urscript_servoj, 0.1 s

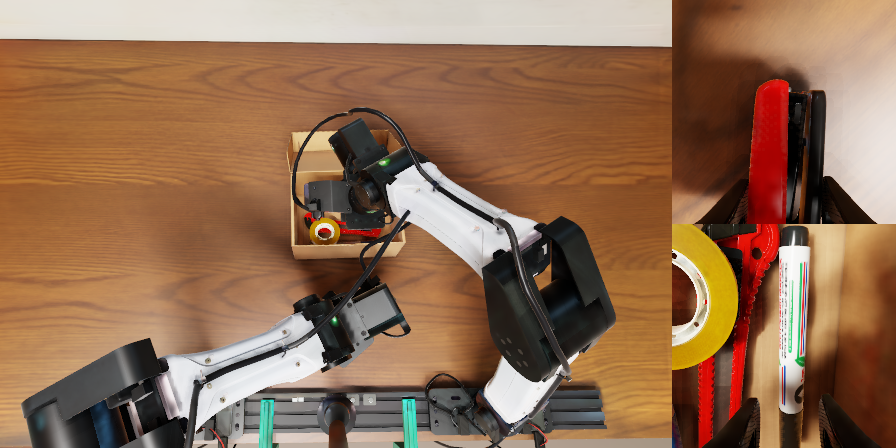R joints 31 112 75 -39 0 -61, 353 -33 49, 21 13 -97, 97 6 22, 26. L joints -66 93 46 -32 -4 -14, 141 -11 26, 17 -14 -98, -78 -63 -4, 32. Camera 64 27 788, 33 -4 -94, -2 -100 3
servoj([0.5490, 1.9497, 1.3161, -0.6806, -0.0065, -1.0727]) # right
rq_move(185) # right
servoj([-1.1459, 1.6212, 0.8099, -0.5646, -0.0772, -0.2411]) # left
rq_move(168) # left

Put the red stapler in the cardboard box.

servoj([0.5176, 1.8315, 1.4212, -0.7633, -0.0752, -1.0620]) # right
rq_move(187) # right
servoj([-1.1179, 1.4971, 0.9177, -0.6604, -0.0488, -0.1307]) # left
rq_move(198) # left
